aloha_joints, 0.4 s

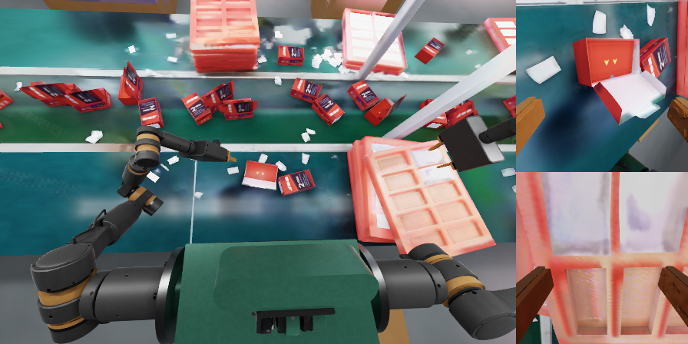R joints 49 23 129 100 102 -77 -74, 352 -621 254, 1 -2 -100, -99 -16 -1, 60. L joints -127 -84 134 -131 -51 104 -66, 374 129 180, 4 -63 -77, -24 -76 61, 72. Camera 108 45 857, 30 -5 -95, -2 -100 5
[-2.211, -1.473, 2.337, -2.281, -0.888, 1.808, -1.147, 1.00, 0.848, 0.403, 2.244, 1.747, 1.783, -1.340, -1.299, 0.83]

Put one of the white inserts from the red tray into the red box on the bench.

[-2.211, -1.473, 2.337, -2.281, -0.888, 1.808, -1.147, 1.00, 0.845, 0.181, 2.199, 1.764, 1.653, -1.336, -1.441, 0.83]
